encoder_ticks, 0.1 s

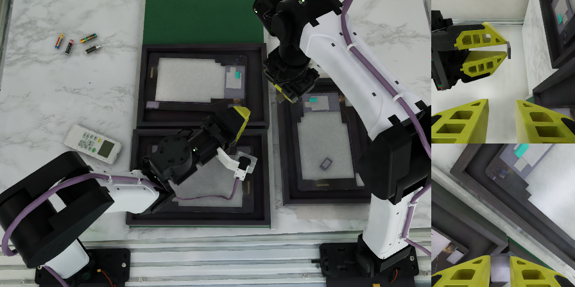R joints 28 116 110 -87 1 75, 335 -137 142, -4 -4 -100, -76 -65 6, 15. L joints -50 104 30 70 0 91, 285 -49 143, 63 -78 -6, -3 5 -100, 20. Camera -1 -2 856, 30 2 -95, -2 -100 -3
2369,3370,3301,1060,2062,2907,15,1479,3230,2393,2844,2048,3081,20

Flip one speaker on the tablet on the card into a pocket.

2284,3251,3101,1237,2139,2569,9,1480,3141,2323,2846,2049,3080,20
